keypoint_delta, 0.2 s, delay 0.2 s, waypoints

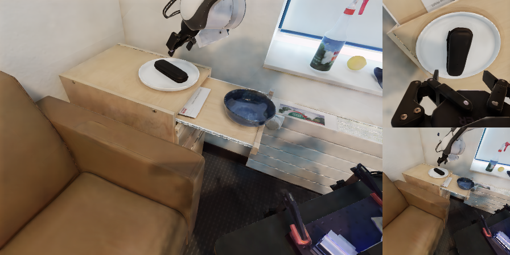R -26 358 780, -35 89 31, -71 -4 -70, 85. Camera 468, 4 70 71, 100 -6 0

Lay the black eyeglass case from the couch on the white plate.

R504494488499498502498497503
